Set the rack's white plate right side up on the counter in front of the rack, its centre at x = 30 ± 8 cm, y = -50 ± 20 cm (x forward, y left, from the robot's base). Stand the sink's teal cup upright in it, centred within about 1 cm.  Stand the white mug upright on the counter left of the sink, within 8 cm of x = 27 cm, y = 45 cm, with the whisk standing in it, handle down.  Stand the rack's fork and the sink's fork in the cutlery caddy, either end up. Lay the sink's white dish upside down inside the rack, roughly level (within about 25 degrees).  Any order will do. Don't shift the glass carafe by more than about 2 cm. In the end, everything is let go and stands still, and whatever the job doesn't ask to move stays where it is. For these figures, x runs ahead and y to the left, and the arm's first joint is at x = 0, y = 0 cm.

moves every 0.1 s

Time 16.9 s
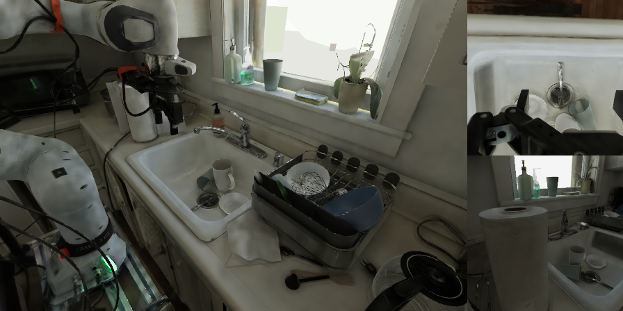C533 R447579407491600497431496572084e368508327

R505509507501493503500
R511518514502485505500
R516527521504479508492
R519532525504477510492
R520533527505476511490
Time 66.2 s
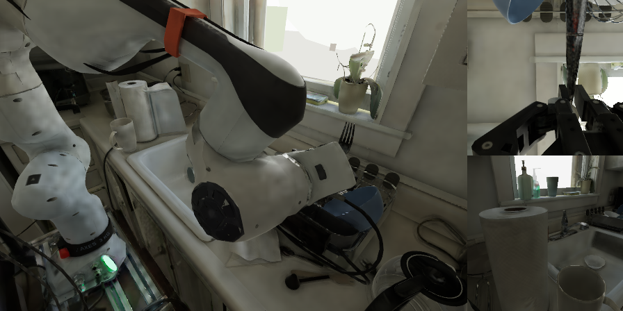C533 R556569352569527567431498572010e412498348

R514499491500504495490
R511500493499503496490
R509500494499502497490
R508500494499502497490
R508500494499502497490
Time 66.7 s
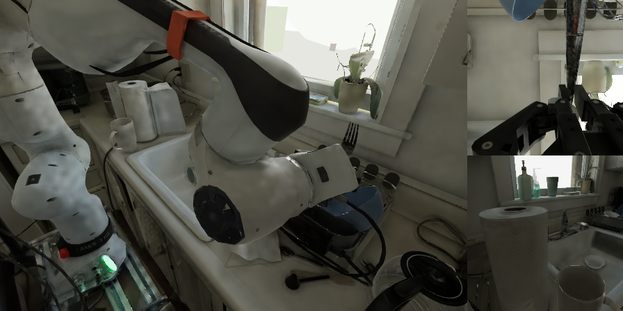C533 R557568351570526567431498573010e413499348

R508500494499502497490
R506501495498501497490
R505501496
R503501498
hold
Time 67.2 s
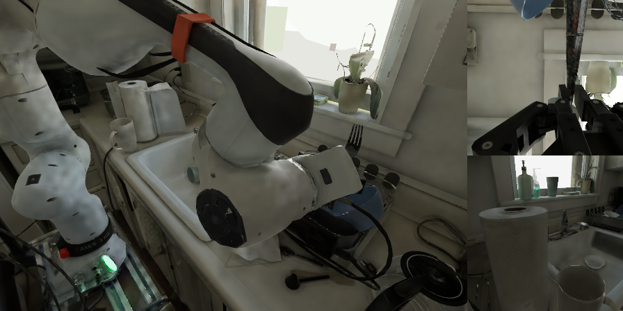C533 R559569350572525565433501574010e415499349

hold
hold
R498499500
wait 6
R497514500
R495529500
R495532500
R495540501
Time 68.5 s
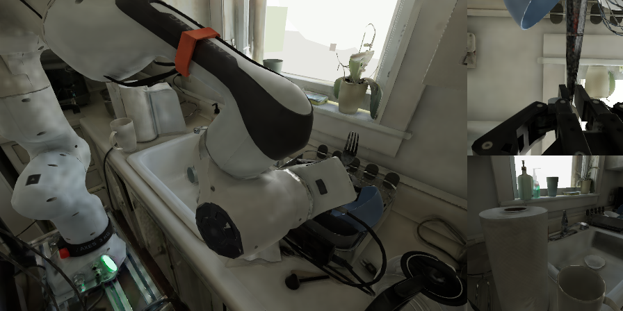C533 R558574350572524565432502574010e417500349

R496543501
R496547502
R496547501
R496538501
R497532500
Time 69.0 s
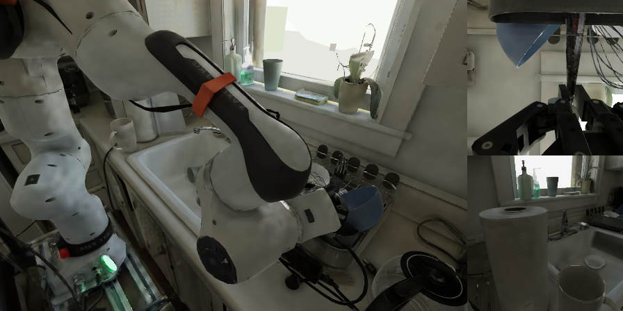C533 R557587350572524565432501574010e424501351

R497527500
R497523500
R497522501
R497519501
R497515501
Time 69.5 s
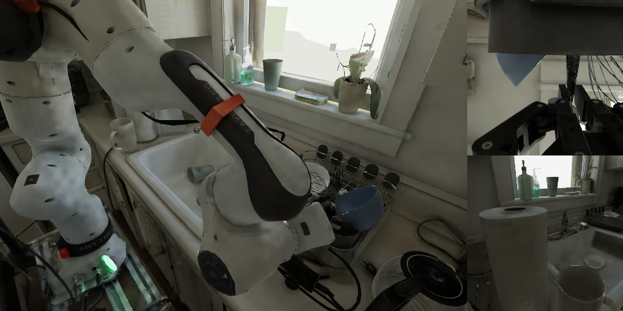C533 R556595350572524565432502573010e429503353

R497514501
R497513501
R497513501
R497513501
R497512501
